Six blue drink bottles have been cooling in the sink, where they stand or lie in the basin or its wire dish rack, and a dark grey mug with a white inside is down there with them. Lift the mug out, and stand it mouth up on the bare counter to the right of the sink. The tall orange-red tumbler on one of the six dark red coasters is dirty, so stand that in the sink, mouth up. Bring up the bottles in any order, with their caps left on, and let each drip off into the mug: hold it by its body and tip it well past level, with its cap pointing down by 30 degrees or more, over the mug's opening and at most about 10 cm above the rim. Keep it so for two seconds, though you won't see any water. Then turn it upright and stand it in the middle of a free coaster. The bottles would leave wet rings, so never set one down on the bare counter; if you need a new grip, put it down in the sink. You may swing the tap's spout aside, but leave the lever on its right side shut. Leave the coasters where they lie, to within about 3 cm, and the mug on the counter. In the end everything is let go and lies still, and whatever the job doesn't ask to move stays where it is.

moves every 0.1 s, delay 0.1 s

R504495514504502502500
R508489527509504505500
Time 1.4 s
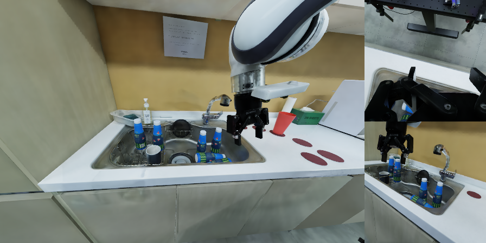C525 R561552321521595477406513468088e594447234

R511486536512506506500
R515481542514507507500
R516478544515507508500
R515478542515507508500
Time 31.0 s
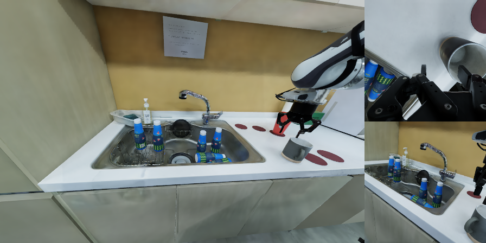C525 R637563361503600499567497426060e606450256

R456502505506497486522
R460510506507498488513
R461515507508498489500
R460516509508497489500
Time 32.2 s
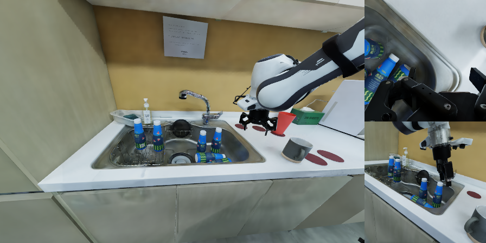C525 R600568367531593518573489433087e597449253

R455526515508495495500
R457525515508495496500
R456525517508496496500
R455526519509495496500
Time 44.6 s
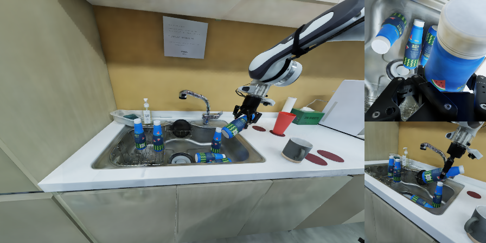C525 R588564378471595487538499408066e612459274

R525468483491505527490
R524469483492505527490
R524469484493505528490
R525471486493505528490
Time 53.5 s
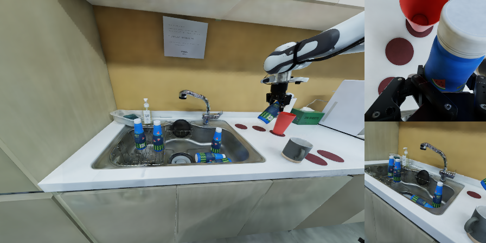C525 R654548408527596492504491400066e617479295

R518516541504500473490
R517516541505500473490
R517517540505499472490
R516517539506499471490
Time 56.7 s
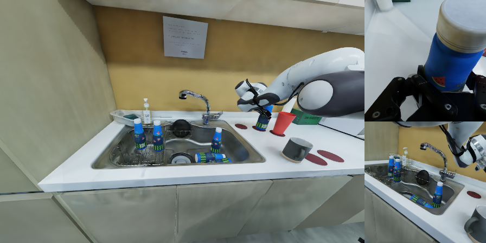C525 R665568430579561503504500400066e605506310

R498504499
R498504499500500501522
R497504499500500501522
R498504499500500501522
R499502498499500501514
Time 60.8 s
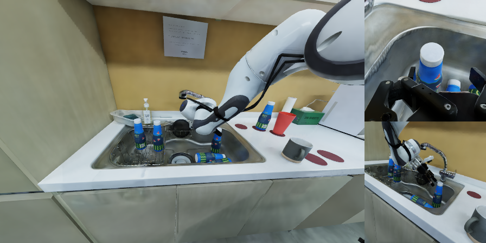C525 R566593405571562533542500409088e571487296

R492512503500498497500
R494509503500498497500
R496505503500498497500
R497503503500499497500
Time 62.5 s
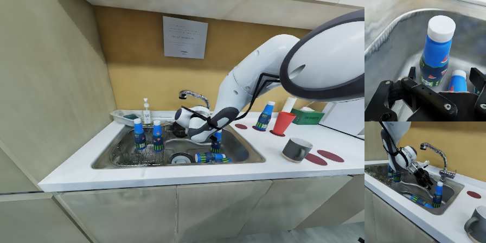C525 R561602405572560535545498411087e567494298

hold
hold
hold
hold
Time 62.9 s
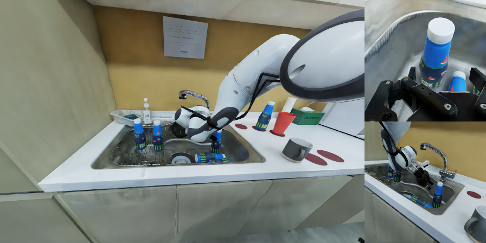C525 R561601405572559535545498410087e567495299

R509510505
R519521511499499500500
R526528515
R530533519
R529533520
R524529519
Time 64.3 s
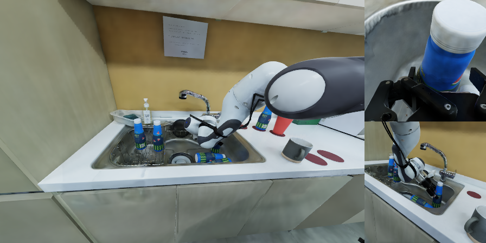C525 R577616412574559534544496410087e571504304

R508510509500498502500
R506509508
R504507507
R502505506
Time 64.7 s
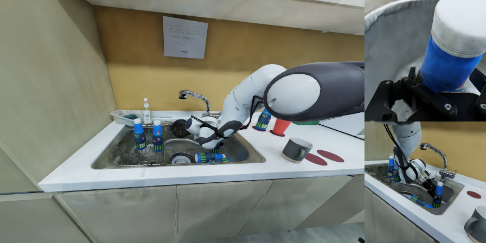C525 R578618413574559534544496410087e571506305

R501504506
R501503506
R501503506
R501503504
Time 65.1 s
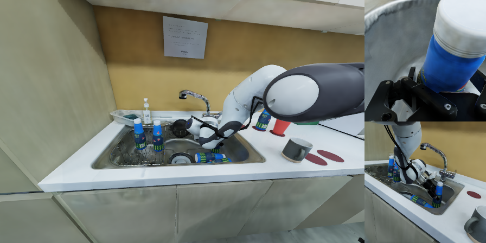C525 R578618413573559534544497410087e572506305

R501502503
hold
hold
hold
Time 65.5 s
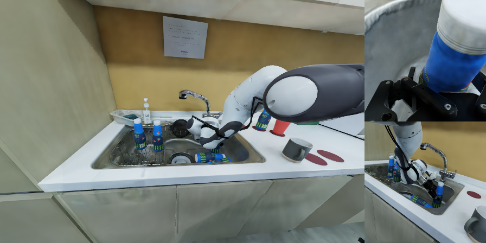C525 R579619414572560535545498411087e572506305

R500500500499500500460
R500500500499500500460
R500500499499500500460
R500500499499500500460
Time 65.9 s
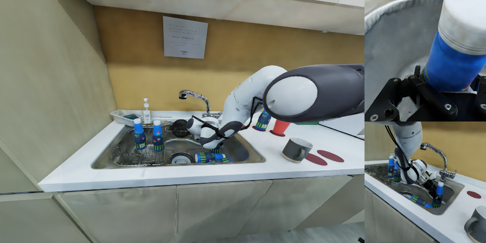C525 R579619415572560535546498411067e572506305

R500500499499500500460
R500500498499500500460
R500500498500500500460
hold
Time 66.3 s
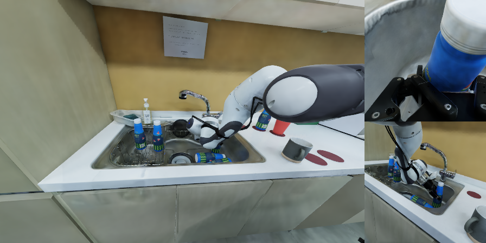C525 R579619415572560535546497411067e572506305

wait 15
R502481496498502503490
R503461494497503506490
R506449490495504512490
R508440488493504516490
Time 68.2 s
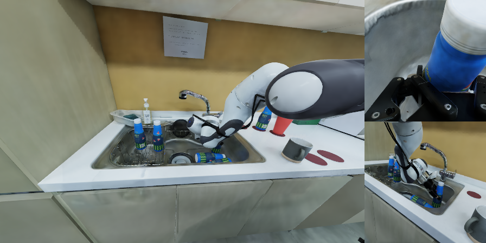C525 R579614413571563532543498410067e575501304

R512441483490505520490
R514444479489505522490
R515450477488505524490
R514454476489505525490
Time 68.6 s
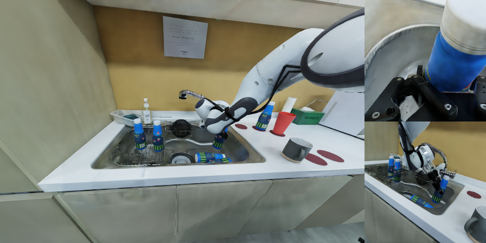C525 R582601409560577523538498407067e582488301

R514456475489505526490
R514457476490505526490
R515457476490505526490
R515457477491504526490
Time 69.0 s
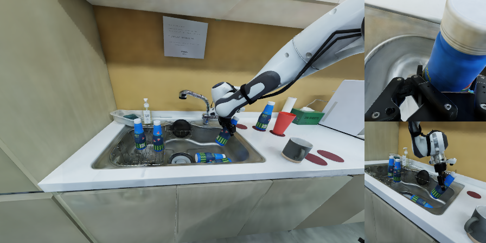C525 R587591402540591509530496405067e594476295

R516458478492504527490
R516458477492504527490
R517458477492504527490
R517458476492504527490
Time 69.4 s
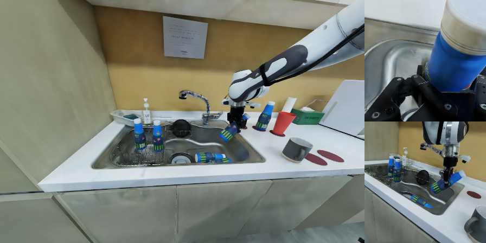C525 R593580395510599497522495403067e605468287

R516459476493504527490
R515460476494504527490
R515461476495503528490
R515461476496503528490
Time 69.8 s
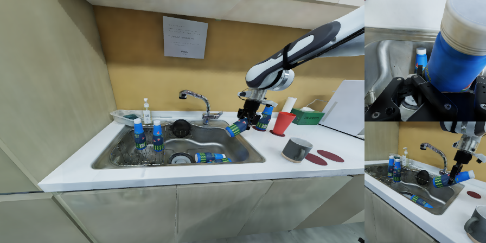C525 R599572388487599491516493402067e612465282

R515462476497503528490
R516462476498503528490
R515463476498502529490
R515463477499502529490
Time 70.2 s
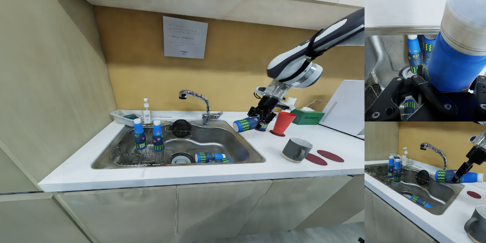C525 R605564380460591487511490401067e619463277

R515464478500502529490
R515464479501503529490
R515465479502503529490
R516466479503503528490
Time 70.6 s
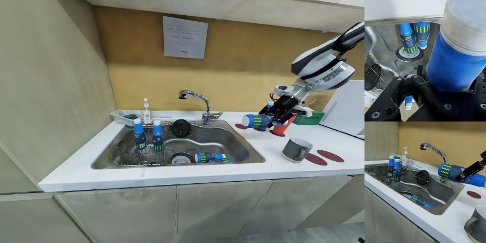C525 R611557372437576487507488401067e625462273

R517466479504503529490
R518467480504504530490
R520467480504504530490
R520469482505504529490
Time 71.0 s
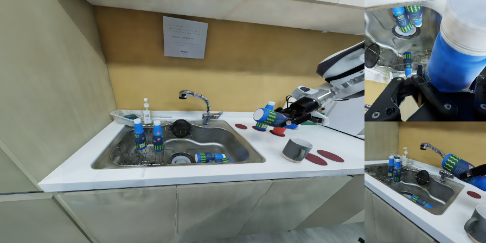C525 R616551363418557490503487401067e632463269

R516474489506502523490
R514476492506502520490
R511477494506501518490
R510477495506501517490
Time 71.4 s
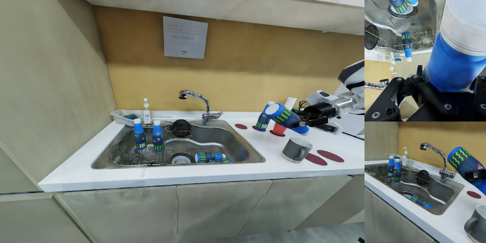C525 R621547357408538495500486401067e638465267

R511478495507501515490
R511480497507500512490
R510481498507500511490
R510481499507500510490
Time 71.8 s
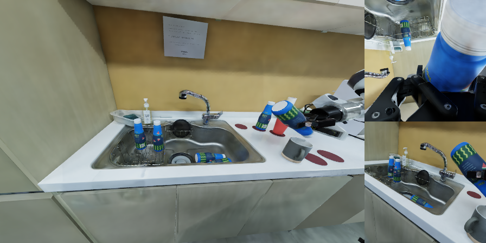C525 R623544354404528497499486401067e641466266

R509481499507500510490
R510481498507500510490
R510482498507500510490
R509483500507500508490
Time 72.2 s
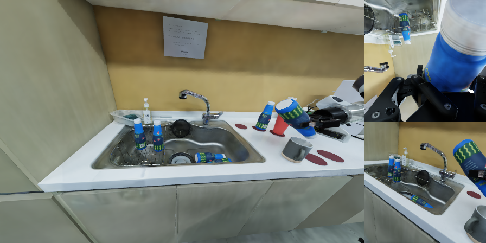C525 R624543352402522498499486401067e643467265

R508485502507500506490
R507486504507499505490
R506485504507499504490
R505485504507499504490
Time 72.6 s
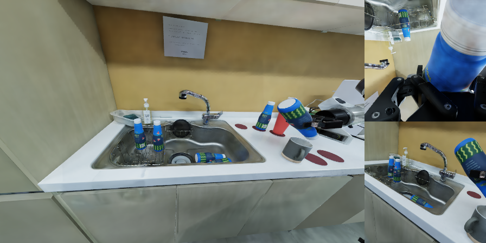C525 R625543352402519499498486401067e644468265

R506485505507499503490
R506488504506499502490
R506492504504499501490
R505496503
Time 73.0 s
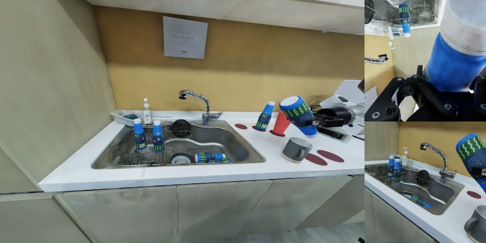C525 R626539352401516499499491400067e644468265

R503499502
hold
hold
hold
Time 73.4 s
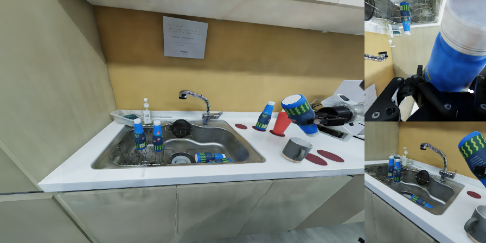C525 R627539353401516499499492400067e645469265

hold
hold
hold
hold
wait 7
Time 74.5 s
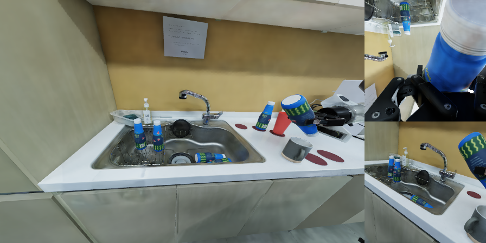C525 R627539353401515499500492400067e645469265

hold
hold
hold
hold
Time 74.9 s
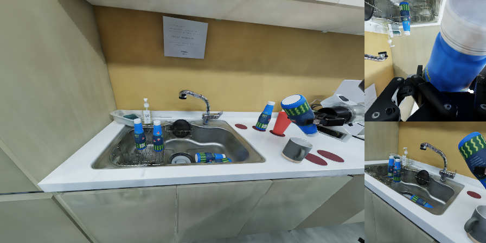C525 R627539353401515499500492400067e645469266

hold
hold
hold
hold
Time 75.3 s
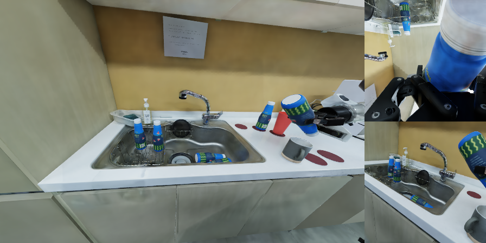C525 R627539353401516499500492400067e645469265

hold
hold
hold
hold
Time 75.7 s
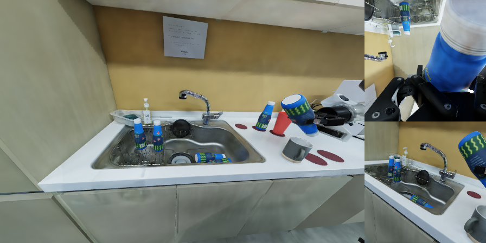C525 R627539353401516499500492400067e645469265

hold
hold
hold
hold
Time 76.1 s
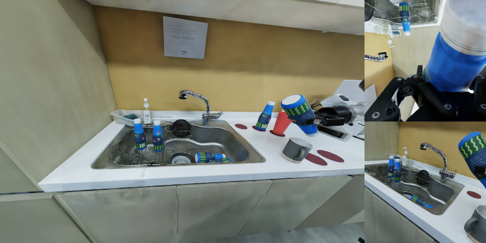C525 R627539353401516499500492400067e645469265

hold
hold
hold
R500501506501500496490
